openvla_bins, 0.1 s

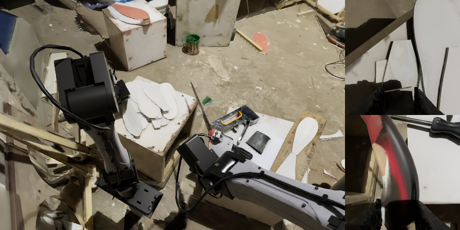R 117 145 688, 16 2 99, 91 39 -15, 32. L -199 -63 886, 14 17 98, 87 -50 -4, 30. Camera 704, 0 -58 -81

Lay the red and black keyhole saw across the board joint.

128 128 128 128 128 128 0 128 128 128 128 128 128 47
